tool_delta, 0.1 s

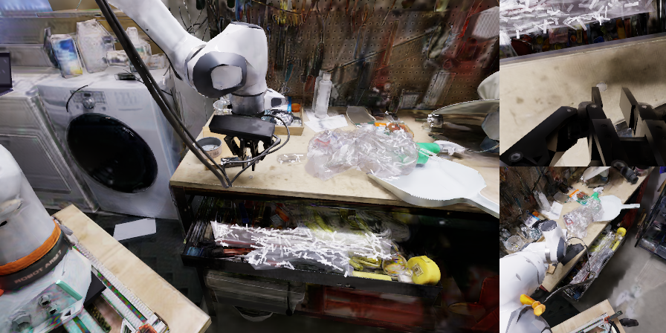R -10 404 554, 0 100 0, -94 0 33, 24. Camera 453, -1 59 80, 100 2 0

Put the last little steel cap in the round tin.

R498499509500500500499
